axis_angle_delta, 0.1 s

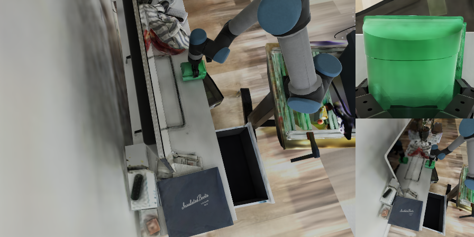R 517 -179 528, 0 0 -100, -15 99 0, 76. Camera 621 479 1615, -1 -32 -95, -100 1 1

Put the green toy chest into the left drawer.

position: 0.0 0.0 0.9; gripper: 3.6
